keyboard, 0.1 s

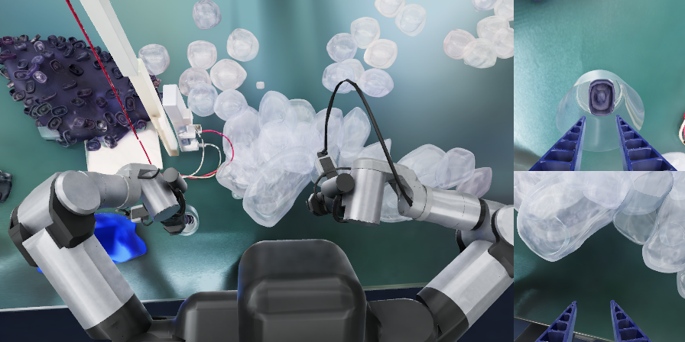R 171 986 255, -15 96 22, 95 8 29, 38. L -219 1126 250, 0 100 0, -11 0 99, 36. Camera 1197, 0 94 33, 100 0 0

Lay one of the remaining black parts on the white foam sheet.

L> a14 r16 s4 j1 x1
